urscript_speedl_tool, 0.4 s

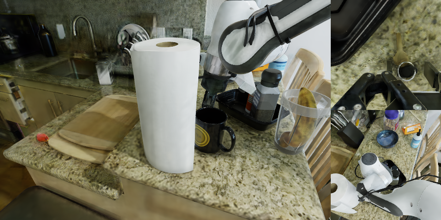R 121 360 530, -14 99 4, -30 -1 -95, 52. Camera 373, -1 53 85, 100 2 0

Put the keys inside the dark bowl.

speedl(in_tool([-0.001, 0.000, 0.000, 0.00, 0.00, 0.00]), a=5)
rq_move(103)
